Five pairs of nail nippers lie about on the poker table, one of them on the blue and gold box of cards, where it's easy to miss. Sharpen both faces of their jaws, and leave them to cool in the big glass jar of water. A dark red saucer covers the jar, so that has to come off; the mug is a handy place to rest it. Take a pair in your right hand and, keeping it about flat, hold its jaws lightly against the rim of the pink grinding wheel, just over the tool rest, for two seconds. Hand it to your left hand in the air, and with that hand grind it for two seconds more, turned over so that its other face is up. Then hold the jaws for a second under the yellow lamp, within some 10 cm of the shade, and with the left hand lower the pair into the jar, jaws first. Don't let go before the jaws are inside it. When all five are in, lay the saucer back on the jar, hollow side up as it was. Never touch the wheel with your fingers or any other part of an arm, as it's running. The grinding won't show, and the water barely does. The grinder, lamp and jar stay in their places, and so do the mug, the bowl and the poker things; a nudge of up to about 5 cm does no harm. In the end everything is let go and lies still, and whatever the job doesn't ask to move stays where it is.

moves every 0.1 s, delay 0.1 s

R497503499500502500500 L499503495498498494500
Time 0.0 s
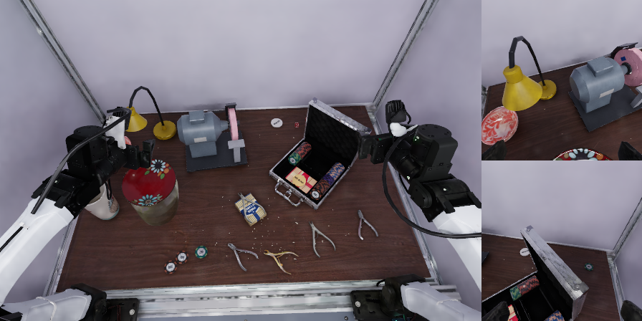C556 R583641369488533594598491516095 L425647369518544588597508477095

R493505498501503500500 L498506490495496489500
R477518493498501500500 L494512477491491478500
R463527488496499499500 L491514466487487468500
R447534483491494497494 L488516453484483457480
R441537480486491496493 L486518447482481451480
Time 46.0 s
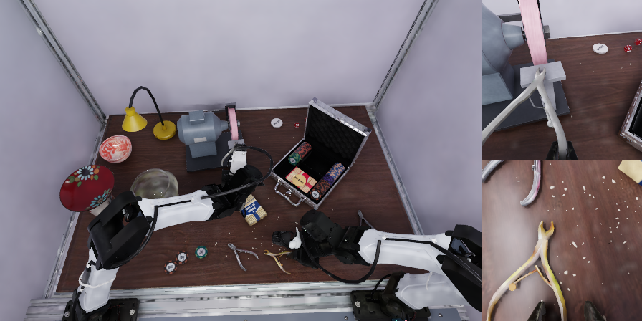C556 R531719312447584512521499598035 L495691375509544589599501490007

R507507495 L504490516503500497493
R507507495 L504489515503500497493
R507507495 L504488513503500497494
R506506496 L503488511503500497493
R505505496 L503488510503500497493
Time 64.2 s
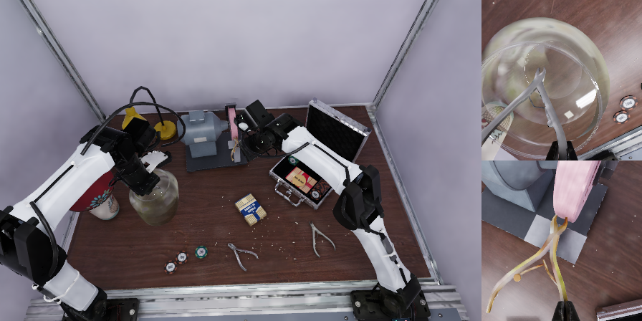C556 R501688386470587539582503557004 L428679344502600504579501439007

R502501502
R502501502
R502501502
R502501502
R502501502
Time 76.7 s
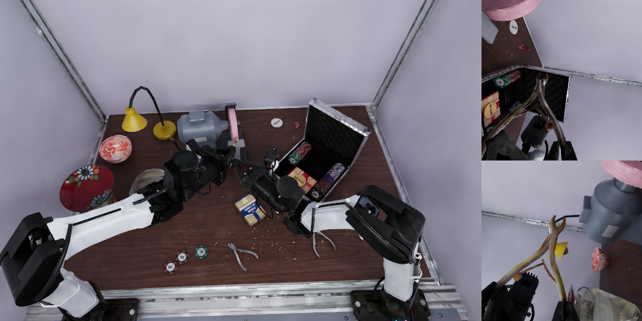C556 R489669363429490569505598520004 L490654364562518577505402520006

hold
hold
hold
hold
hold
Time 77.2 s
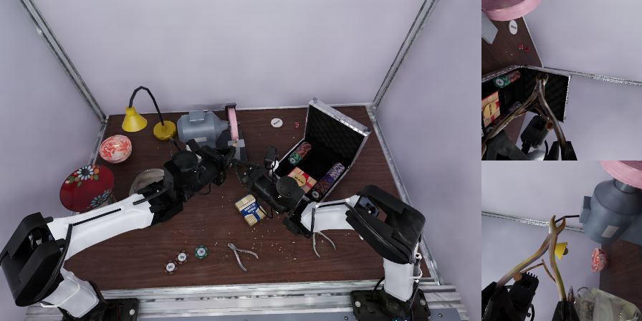C556 R489669363429490570505598519004 L490654364562518577505402519006

hold
hold
hold
hold
hold
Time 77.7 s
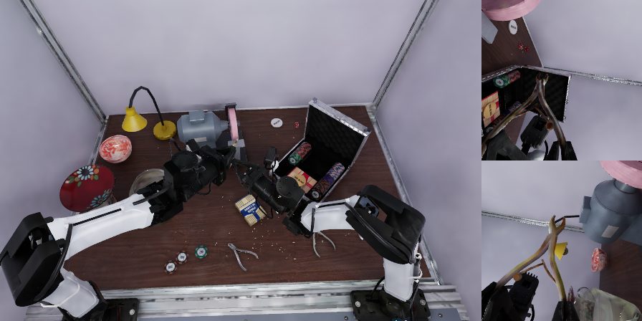C556 R489669363429490570505598519004 L490654364562518577505402519006

R499500499500500500530
R499500499500500500530
R499500499501500499525
R504500505 L500505499
R508500510501503499500 L500507499497500502495
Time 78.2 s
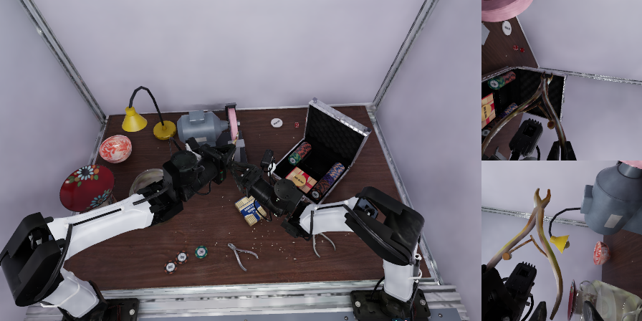C556 R487669360427490567503598518033 L490652364562515577504401516005

R508500509501503499500 L500507499497500502495
R506500508501503499500 L500507499497500502495
R505500506501502499500 L500506499497500501495
R502499502 L500505499497500501495
R503499499 L500503500
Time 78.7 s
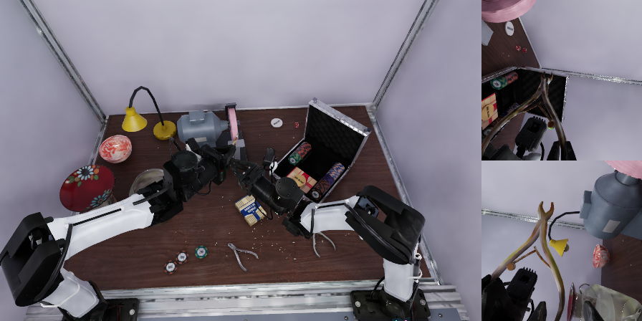C556 R488669362428490568503598518033 L490653364561517577505402517005

R505499496502501500500
R513503486501500498500
R521503477501499497500 L501497500
R531505472501496488500 L501497500
R537503471502493481500 L500498501501500500495
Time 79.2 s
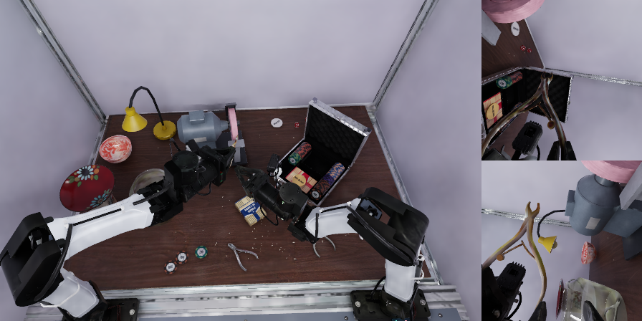C556 R493675359427497568511598516033 L490655364561519577506402520005

R551508471502488469500 L499501498502500506495
R564520472500485458500 L499504495504500512495
R575531469498483450500 L501513491507500525495
R578539463497481445500 L503518487511501535495
R577549456495480443500 L507524487515502545495
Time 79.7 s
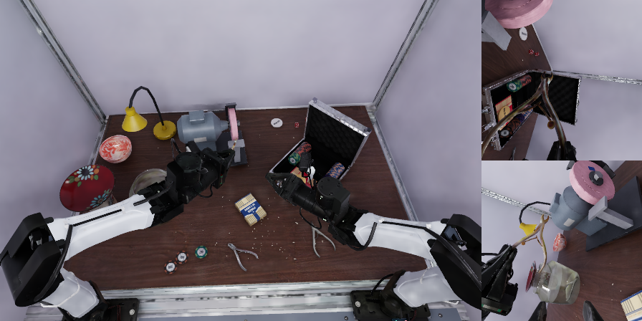C556 R518672351425519563542588524033 L490658363559525577517403518005

R578558451493481441500 L507533490517502553495
R577563447492482440500 L506543498517501558495
R575558445492483440500 L505552503517501561495
R569552445494485442500 L501552510516501563495
R566547446497487444500 L499548515517501563495
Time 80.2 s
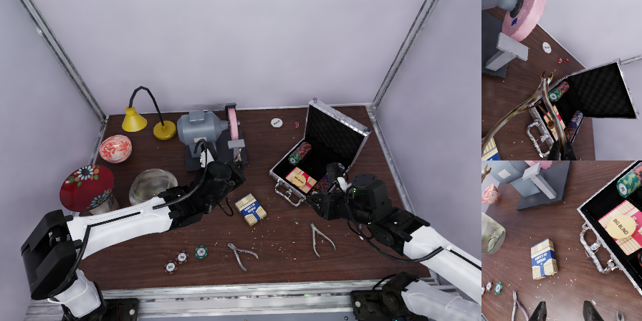C556 R547684338443563553582547534033 L496668359543541580567426502005

R555548450499489451500 L496539523517501561495
R545551451499490458500 L494534527516502559495
R532554461497494471500 L492526527514501551495
R523548473497498482500 L491519525511501543495
R515531487498501491500 L491512518508500530495
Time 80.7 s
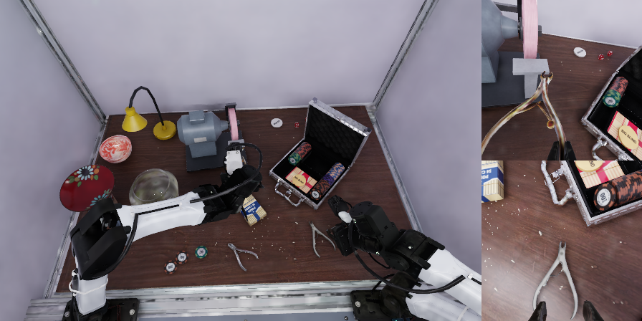C556 R562700320469582548588506548033 L498682367518547586597479491005

R509517494499501494500 L493507511505499519495
R503505500 L492504507503498512495
R501501502 L492503506502498508495
R501501502 L493504505501498507495
R501501501 L493505504501498506495
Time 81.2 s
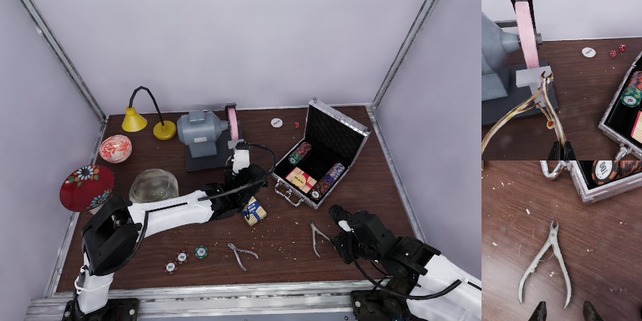C556 R565706318473584546588502548033 L498683370512545588599496488005

R501501501 L493505504501498506495
R501502501 L494505504501498505495
R501502501 L495504503500499504495
L496502503
L498500502
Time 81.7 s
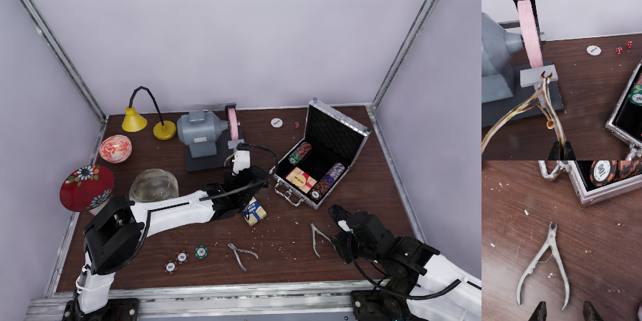C556 R565706318474584547588500548033 L497685370509545589599501489005

L499498501
L501498500
L501499499
hold
hold
